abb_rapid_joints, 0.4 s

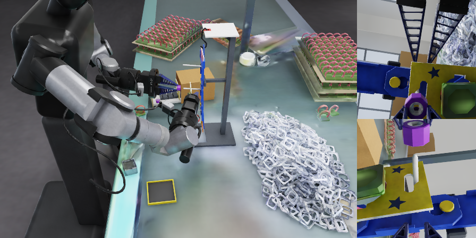R joints -68 -53 94 -69 144 54 44, 471 -18 257, 21 98 -3, 12 1 99, 16. L joints -11 31 -59 -127 -65 55 92, 390 24 266, 95 -31 -4, -10 -17 -98, 19. Camera 384 -1032 962, 1 78 -63, 100 -2 -1
T_ROB_R: MoveAbsJ [-68.3,-52.7,93.7,-68.6,144.4,53.5,43.8], vmax, fine, tool0;
T_ROB_R: g_MoveTo 16.4;
T_ROB_L: MoveAbsJ [-10.8,31.1,-59.4,-126.7,-65.1,54.8,91.6], vmax, fine, tool0;
T_ROB_L: g_MoveTo 19.0;

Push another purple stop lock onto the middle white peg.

T_ROB_R: MoveAbsJ [-68.7,-49.8,92.8,-67.8,143.5,51.5,42.4], vmax, fine, tool0;
T_ROB_R: g_MoveTo 14.9;
T_ROB_L: g_MoveTo 6.9;
